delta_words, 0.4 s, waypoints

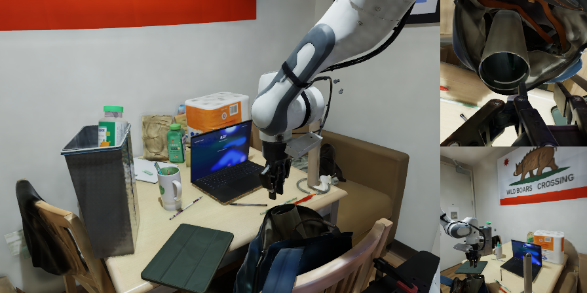R 145 447 752, 2 100 -4, -67 -2 -74, 36. Camera 621, -2 36 93, 100 4 0

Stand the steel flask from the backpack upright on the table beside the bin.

R right 7 up 1 away 2 tipaway 2 ccw 1 tipleft 1 close 1
